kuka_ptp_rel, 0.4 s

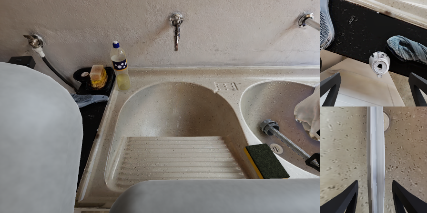R joints -25 93 -66 -92 72 5 -13, 319 -507 -100, 41 5 -91, 12 -99 0, 44. L joints -42 117 -44 -114 36 -3 -67, 365 424 177, 11 -33 -94, -95 -31 -1, 89. Torso joints 701. Base. Camera 63 62 479, 69 1 -72, 0 -100 -1

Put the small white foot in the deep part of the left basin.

R: PTP_REL {A1 -2.68, A2 5.32, A3 -1.85, A4 -5.21, A5 0.00, A6 0.37, A7 -0.32}
R: GRIP(44.9)
L: PTP_REL {A1 1.56, A2 -0.20, A3 -1.57, A4 -0.30, A5 -2.97, A6 -0.40, A7 3.28}
L: GRIP(69.8)
